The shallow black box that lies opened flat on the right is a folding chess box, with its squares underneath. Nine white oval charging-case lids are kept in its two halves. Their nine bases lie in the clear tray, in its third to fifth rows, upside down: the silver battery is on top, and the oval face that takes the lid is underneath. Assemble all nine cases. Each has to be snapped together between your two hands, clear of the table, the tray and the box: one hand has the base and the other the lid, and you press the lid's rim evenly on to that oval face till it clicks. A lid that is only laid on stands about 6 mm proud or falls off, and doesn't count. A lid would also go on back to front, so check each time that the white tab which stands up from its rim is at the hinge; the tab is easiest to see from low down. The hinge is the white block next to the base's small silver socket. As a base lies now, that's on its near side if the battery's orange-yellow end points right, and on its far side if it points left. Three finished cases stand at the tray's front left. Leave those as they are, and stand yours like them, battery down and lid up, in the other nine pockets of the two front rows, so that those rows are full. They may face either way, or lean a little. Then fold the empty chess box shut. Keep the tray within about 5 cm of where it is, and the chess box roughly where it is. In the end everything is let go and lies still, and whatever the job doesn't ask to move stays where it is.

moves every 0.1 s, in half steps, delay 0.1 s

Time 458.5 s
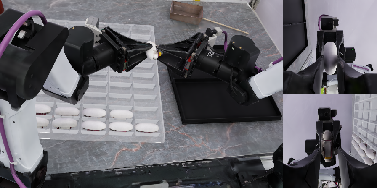C550 R532637396411504545503600497031 L526637397576501565501400501022

R543492518504500489493 L486506497510514512490
R558492517507500477493 L489510496516520520490
R560490505508496463495 L501514488525528528490
R560496497509494451500 L512512482530534531490
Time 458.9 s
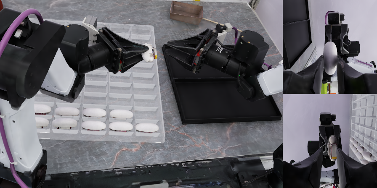C550 R538636400413505549505600498026 L524639397579503562504400500022

R557514494504492442490 L515514479532536533490
R559534490498494436490 L515518477531536535490
R562548489492494433492 L513518476533536538490
R565552485491496430500 L511516476533536538490
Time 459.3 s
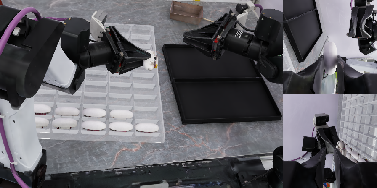C550 R549627402417519552528596509016 L526642394587509548519403484022

R567548484492496431493 L509514475535538536490
R571542485494496431493 L510516473533538536490
R576538488496498432495 L510520472531538537490
R578536488498500432500 L511522470529538537490
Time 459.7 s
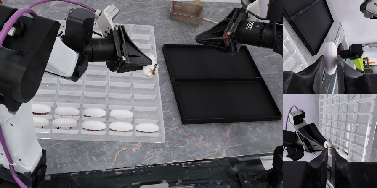C550 R557628402425541552553584511008 L527644392592518536531412465023

R580532489498500432493 L513520466531540537490
R580528489500500433493 L516522463529542537490
R584524492500500434500 L515522460529542537490
R583522494500500434500 L513522460529542537490
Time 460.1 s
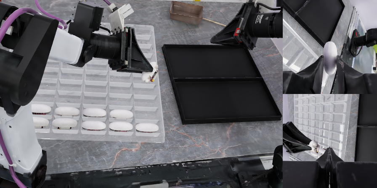C550 R567627403440558555575565514000 L528647390592530525539425447023

R585522494500502434500 L511522459529540537490
R585522496500502433500 L508526461526538538490
R584522498498502432500 L508528465526536538490
R584522498498502432500 L505528468526536540490
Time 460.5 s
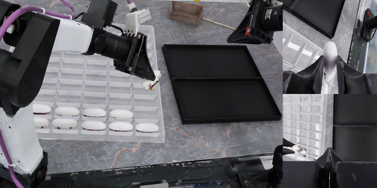C550 R578625403458569560590541516000 L531649385590542513538440429023

R580526499498504434500 L504530470526536540490
R574530498499502436500 L504534470526536540490
R552538497497502448500 L502540470524536542490
R537542498497500458500 L502544470523534544490
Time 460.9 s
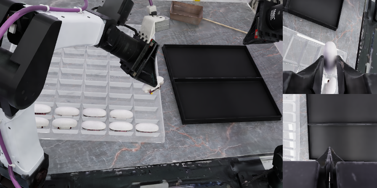C550 R588626404479575563598514515000 L533650382583555506533460415023

R523538499496500472500 L502542474523534544490
R515536499494500480500 L501538476524534542490
R509536496490502488500 L499536477524534542490
R505536495490500490500 L499536477524532542490
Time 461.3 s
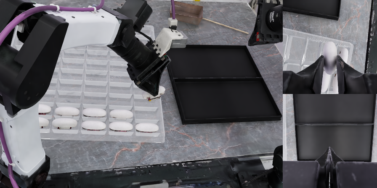C550 R592627404488575565599503515000 L535654378572569502524478405023

R503536495490500492500 L496538479522530540490
R501536494490500492500 L496536483517524534490
R501534494491500494500 L494534490514520530490
R501524496493500496500 L495526495509514523490
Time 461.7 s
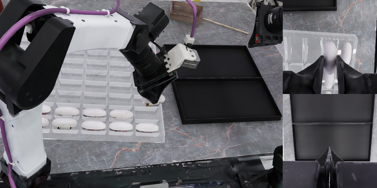C550 R592629404490577563599501515000 L535658375561579501512492401023

R502510498 L497524497506510518490
L498522498503508513490
L498526498502506511490
L501524496500506510490
